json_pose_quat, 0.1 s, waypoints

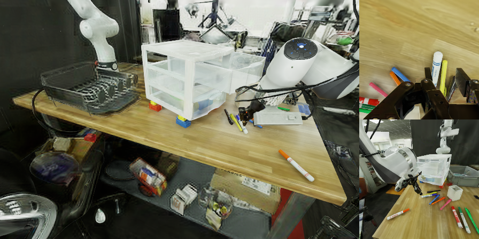R 562 9 63, 38 -20 -91, 46 89 0, 33. Camera 180 530 445, 74 -39 -54, -46 -89 1
{"arm": {"position": [0.562, 0.009, 0.063], "rotation": [0.211, 0.231, 0.948, -0.051], "gripper": 0.033}}

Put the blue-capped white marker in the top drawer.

{"arm": {"position": [0.567, 0.005, 0.025], "rotation": [0.211, 0.232, 0.948, -0.054], "gripper": 0.034}}
